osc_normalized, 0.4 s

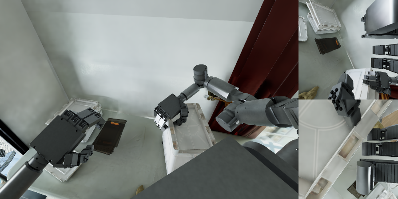R 412 -361 330, -12 -7 -99, -42 -90 12, 21, tips -62 -73 131, -64 -104 128, -33 -103 109, -6 -90 64. L 408 -1 500, 24 -39 -89, 70 -57 43, 60, tips -58 77 133, -67 142 127, -47 171 130, -11 105 32. Base. Head -30 41. Camera 46 -28 931, 66 -38 -65, -50 -87 0

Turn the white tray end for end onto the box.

[0.000, 0.001, -0.031, 0.000, 0.000, 0.000, 1.00, 0.000, 0.000, 0.000, 0.000, 0.000, 0.000, 0.000, 0.000, 0.000, 0.000, 0.000, 0.000, 0.000, 0.000, 0.000, 0.000, 0.000, 0.000, 0.03, 0.000, 0.000, 0.000, 0.000, 0.000, 0.000, 0.000, 0.000, 0.000, 0.000, 0.000, 0.000, 0.000, 0.000, 0.000, 0.000, 0.000]
